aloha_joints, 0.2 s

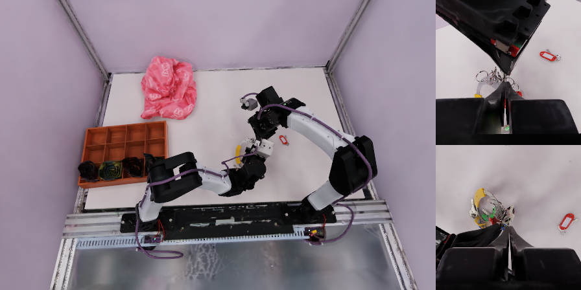R joints 28 91 71 -49 -10 -7, 280 -130 116, 24 32 -92, 62 -78 -11, 3. L joints -75 115 56 44 -53 -2, 251 -118 102, 92 -36 -15, -38 -91 -16, 2. Camera -177 47 947, 47 -2 -89, -5 -100 0
[-1.310, 2.000, 0.984, 0.771, -0.930, -0.035, 0.02, 0.484, 1.581, 1.236, -0.855, -0.170, -0.130, 0.03]

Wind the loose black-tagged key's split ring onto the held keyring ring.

[-1.298, 2.000, 0.982, 0.765, -0.952, -0.045, 0.00, 0.432, 1.511, 1.114, -0.659, -0.290, -0.150, 0.00]
